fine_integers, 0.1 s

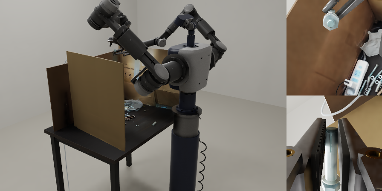R 594 -19 479, 53 82 -20, -53 14 -83, 10. L 530 41 528, 69 -49 -53, -72 -50 -47, 74. Camera -712 1445 870, 55 -76 -34, -81 -59 0
59390,-1926,47899,-14962,9476,-130,996,52969,4070,52810,22563,-15580,15096,7423

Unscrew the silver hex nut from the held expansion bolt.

59397,-1921,47906,-14976,9492,-146,0,55017,2360,51307,22448,-15758,15123,7423
